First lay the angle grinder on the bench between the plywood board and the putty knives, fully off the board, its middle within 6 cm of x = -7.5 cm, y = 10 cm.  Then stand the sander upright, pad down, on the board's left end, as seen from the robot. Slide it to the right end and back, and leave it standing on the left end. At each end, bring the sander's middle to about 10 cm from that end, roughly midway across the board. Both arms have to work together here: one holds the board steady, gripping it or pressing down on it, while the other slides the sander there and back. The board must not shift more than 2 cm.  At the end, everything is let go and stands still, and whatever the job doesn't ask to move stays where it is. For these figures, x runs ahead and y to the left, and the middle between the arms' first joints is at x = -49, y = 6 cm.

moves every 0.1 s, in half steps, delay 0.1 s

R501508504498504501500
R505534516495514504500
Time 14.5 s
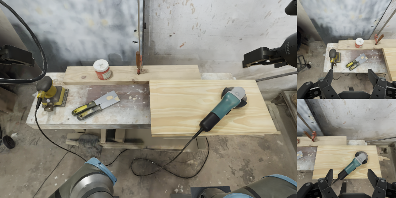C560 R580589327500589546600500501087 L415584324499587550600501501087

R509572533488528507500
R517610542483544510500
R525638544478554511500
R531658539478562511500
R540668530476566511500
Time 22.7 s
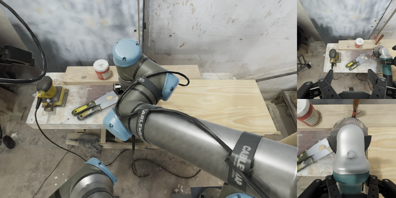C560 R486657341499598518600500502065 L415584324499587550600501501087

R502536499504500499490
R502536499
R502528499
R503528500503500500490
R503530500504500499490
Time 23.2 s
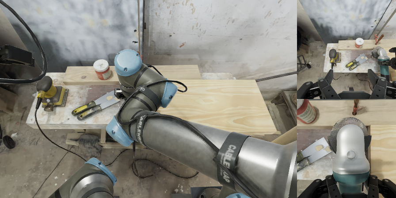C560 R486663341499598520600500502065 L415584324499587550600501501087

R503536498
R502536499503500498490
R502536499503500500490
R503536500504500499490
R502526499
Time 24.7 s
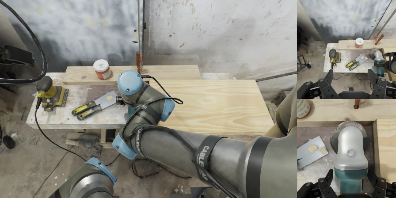C560 R486676342499596528600501502087 L415584324499587550600501501087

R503482498
R500472500
R500466500
R500466500
R500468500
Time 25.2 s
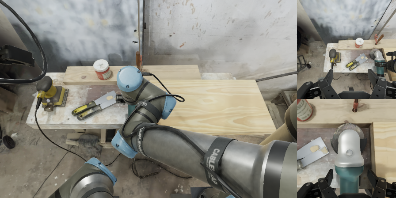C560 R486671341499596528600500502087 L415584324499587550600501501087

R500466500
R500468500
R500472500
R500472500
R500470500
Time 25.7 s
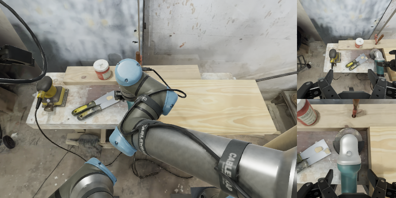C560 R486664341499596528600500502087 L415584324499587550600501501087

R500466500
R500468500
R500466500
R500466500
R502466499
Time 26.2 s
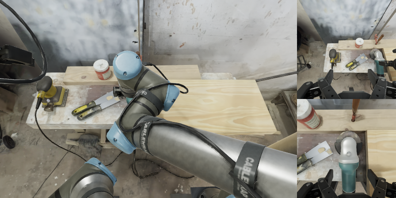C560 R486656341499596528600500502087 L415584324499587550600501501087

R502472499
R500484500
R500494500
hold
hold
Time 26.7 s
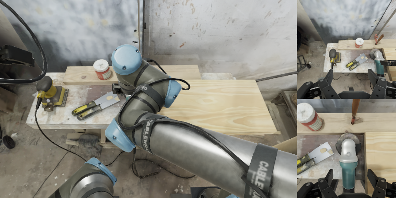C560 R486653341499596528600500502087 L415584324499587550600501501087

hold
R504504502499502498500
R517508510495508496500
R537516523489516496500
R561522535482524493500
R584530542477532490500
R606532548472540489500
R627536550466550488500
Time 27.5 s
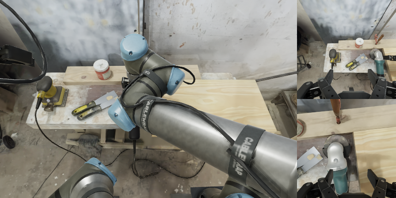C560 R500657349510599513598493483087 L415584324499587550600501501087

R645536547462556489500
R660536541456564488500
R675534531453568490500
R687528520448576491500
R695522507446580495500
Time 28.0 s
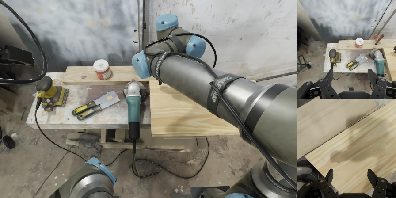C560 R537664357514595473578472444087 L415584324499587550600501501087

R698514495443586497500
R700508481443588500500
R699500469441590501500
R696492462439592505500
R691486455439592508500
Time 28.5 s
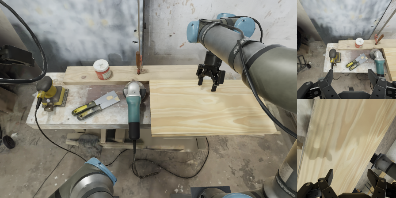C560 R582665353480573434530441425087 L415584324499587550600501501087

R683482448441592511500
R677478443442590513500
R672474439443588517500
R665474437444584519500
R658476435448578521500
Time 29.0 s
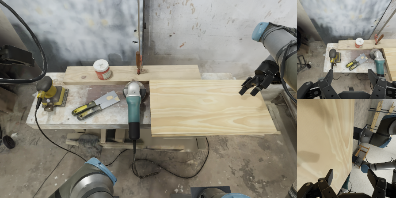C560 R618660342432540439496414448087 L415584324499587550600501501087

R650478433451574521500
R641480435457568522500
R628482434462562523500
R613486438468552521500
R597490443473544520500
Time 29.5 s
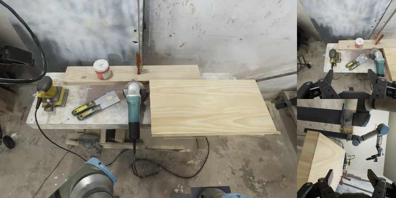C560 R650654327403510476493401485087 L415584324499587550600501501087

R577494453478536517500
R557498463482526513500
R535500477489516508500
R516502491495506504500
R504502499
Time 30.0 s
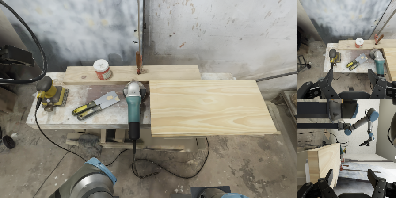C560 R665653318400498498502400500087 L415584324499587550600501501087

hold
hold
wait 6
L489510508497500500500
L459538533492500499500
L419584565484498499500
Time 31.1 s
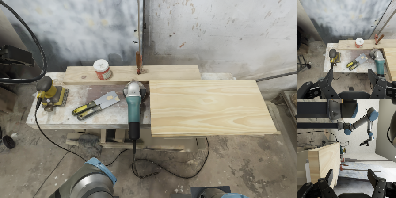C560 R665653318400498498502400500087 L414585325499587549600501501087

L391632591478498497500
L379676602473498498500
L385706600470498497500
L403722587470500500500
L427714569472500499500
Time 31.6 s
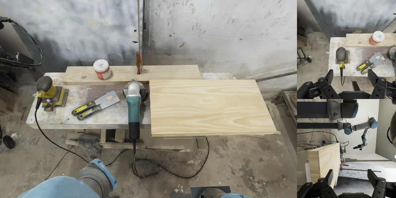C560 R665653318400498498502400500087 L388624347500595530600500502087

L450680547477500500500
L472620526484500499500
L490556510493500500500
L500516503
hold
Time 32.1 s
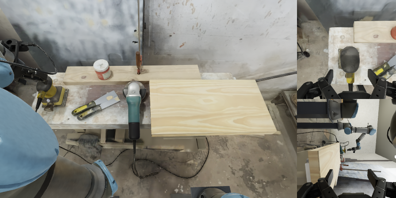C560 R665653318400498498502400500087 L381649353500598519600500502087

hold
hold
R497510500 L500512503
R497518500 L500524507
R496526501 L500532510500498500500
R497526500 L500532510
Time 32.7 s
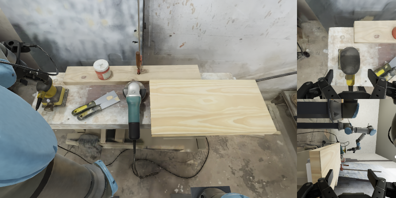C560 R664655318400498498502400500087 L381651354500598519600500502087

R496526501 L500532510
R497526500 L502532509
R496526501 L502532509
R496526498 L502532509
R494526499 L500534510
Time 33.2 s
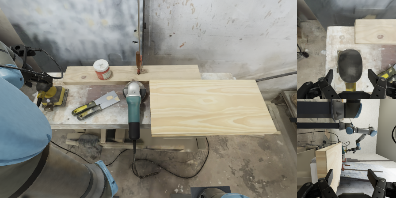C560 R664661318400498498502400500087 L381659356500598519600500503087

R497526500 L500532510
R497526500 L499526506
R497526500 L501520502
R496526501 L502510499500498500488
R496526501 L500502500500498500488
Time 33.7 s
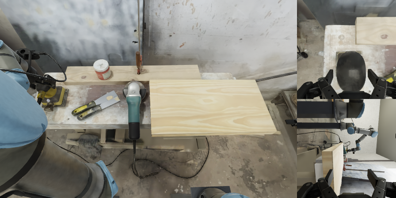C560 R663667318400498498502400500087 L381664357500598519600500503087

R496526501 L500494500500498500482
R496526498 L500492500500500500493
R496526501 L498492501500500500487
R496526501 L500492503500500500493
R496526501 L500492503500500500460
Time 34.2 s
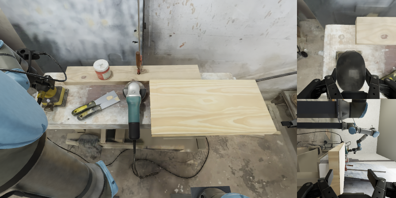C560 R662672318400498498502400500087 L381664357500598519600500504066

R494526499 L498492501500500500460
R494524499 L498490501501500502460
R492524499 L498490501501500502460
R492524499 L498482504
R489524498 L500476503
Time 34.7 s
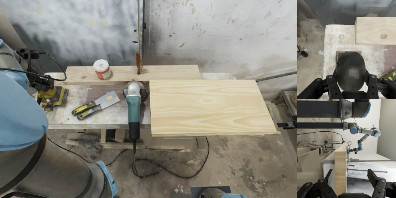C560 R661678318400498498502400500087 L382663357500598518600500504063

R486520501 L498464501
R480516500 L500462497
R477514500 L499460496
R477510500 L498460494
R478510501 L496460495
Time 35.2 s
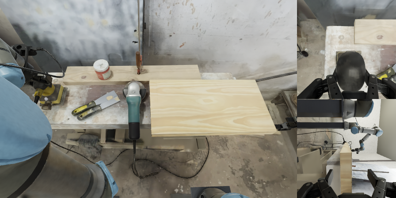C560 R657681318400498498502400500087 L382657356500598518600500504063

R478508501 L499460496
R480510500 L499462496
R480508500 L499462496
R481504502 L498464491
R480500500 L502464489
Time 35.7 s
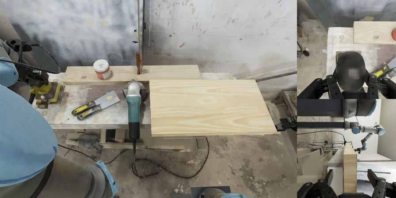C560 R652684318400498498502400500087 L382650354500598518600500504063

R480498500 L502464486
R480498500 L502464486
R480496500 L500464487
R480498500 L502464486
R480498500 L502464486
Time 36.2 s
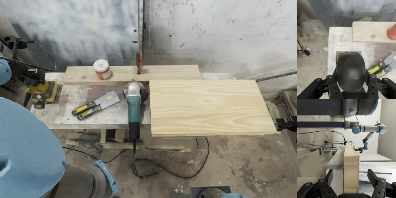C560 R648684318400498498502400500087 L383643351500598518600500504063

R481498502 L502466486
R487496500 L500476493
R493496500 L501478494
R500498500 L501478494
L501472492
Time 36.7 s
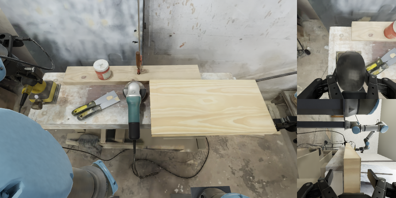C560 R645684318400498498502400500087 L384638348500598518600500504063

L500474493
L500476493
L500478493
L501480494
L499480496
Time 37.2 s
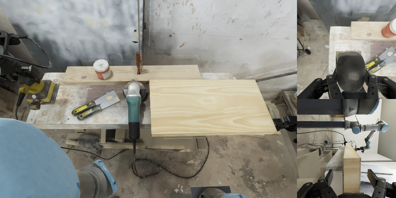C560 R645684318400498498502400500087 L385635346500598518600500504063

L499482496
L498484497
L499486498
L499486498
L499484498
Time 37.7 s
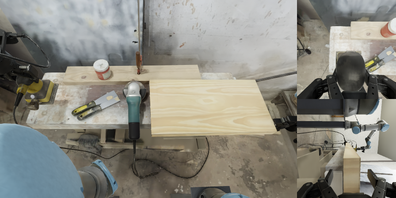C560 R645684318400498498502400500087 L385633344500598518600500504063

L499486498
L499486498
L499488498
L499488498
L499488498
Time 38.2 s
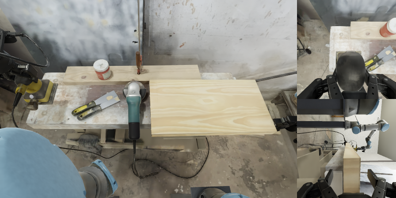C560 R645684318400498498502400500087 L385631344500598518600500504063

L499488498
L499488498
L498488501
L500488500
L498488501
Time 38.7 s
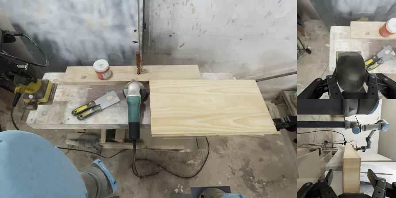C560 R645684318400498498502400500087 L385630343500598518600500504063

L499490498
L499490498
L499490498
L498492501
L498494501
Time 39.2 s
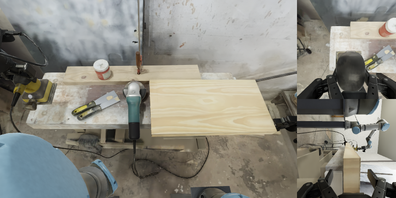C560 R645684318400498498502400500087 L386629342500598518600500504063

L497494502
L498494501
L498496501
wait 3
L508498507500504500490
L528498521500512500490
L562500543500524500490
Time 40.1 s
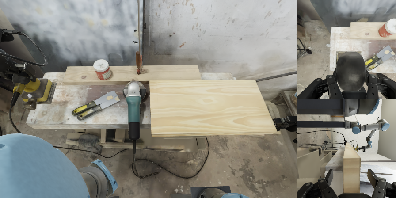C560 R645684318400498498502400500087 L386628343499598519600500503063

L601504562499536498490
L638504575499548498490
L671504579498558501490
L705506577498566501490
L732508567498572501490
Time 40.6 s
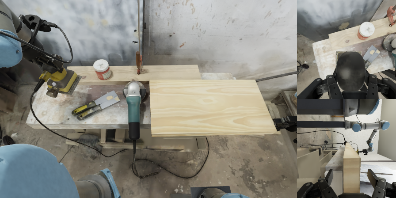C560 R645684318400498498502400500087 L413628358505598518595500470063

L754508553497576500490
L773512529497580500490
L784514506498580501490
L785518477498578501490
L778518455498576501490
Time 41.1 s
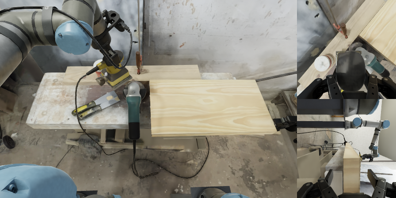C560 R645684318400498498502400500087 L478630365514598510556500417063

L758518435498572501490
L735520420500566500490
L703518414500556500490
L665516417500546500490
L621512432498534501490
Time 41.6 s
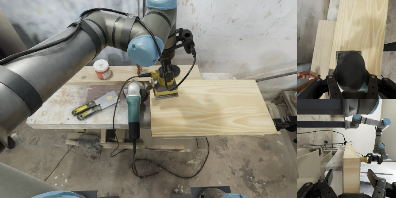C560 R645684318400498498502400500087 L525634351517598503514500401063

L573510453498522501490
L532506479498510501490
L508504494
hold
hold
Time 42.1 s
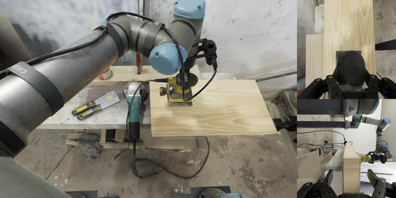C560 R645684318400498498502400500087 L538635344517599500501500400063

hold
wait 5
R500498500500500500478 L500512500
R500496500500500500478 L500524500
R500496500500500500478 L500534500
R500496500500500500493 L499534498
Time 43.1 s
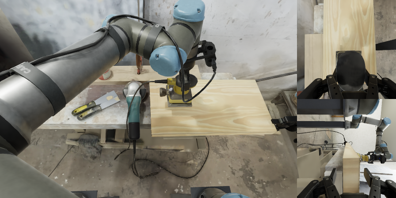C560 R645684318400498498502400500065 L538638344517599500501500400063

L500528497
R500498500500500500489 L499526498
R498500501500500500489 L500524500
R498500501500500500489 L500526500
R500500500 L500524500
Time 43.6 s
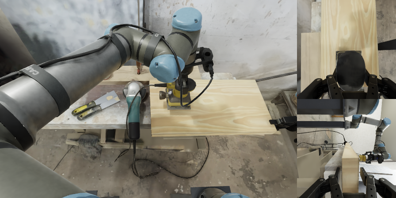C560 R645683318400498498502400500054 L538643343517599500501500400063

L500522500
L499518498
L500516500
L499516498
R500500500500500500491 L500514500
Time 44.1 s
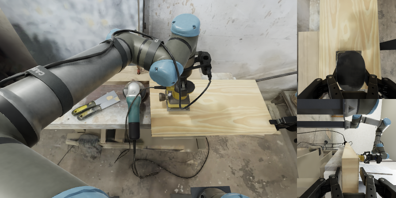C560 R645683318400498498502400500054 L538647343517599500501500400063

R500500500500500500491 L499514498
R500500500500500500491 L500512500
L499512498
L499510498
L499510498
